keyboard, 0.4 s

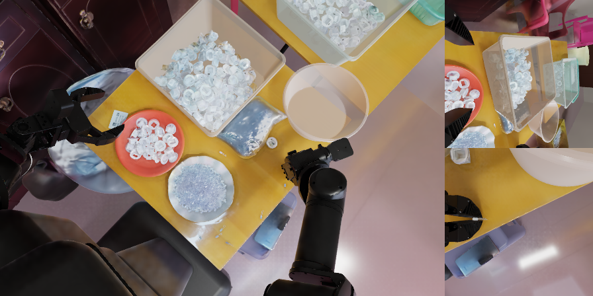R 205 1058 119, 1 100 0, 38 0 -93, 3. L -260 878 260, 68 59 43, 53 1 -85, 94. Camera 1071, 0 98 18, 100 0 0

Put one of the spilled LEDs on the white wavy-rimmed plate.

R> a20 r29 s3 i1 q2 x3
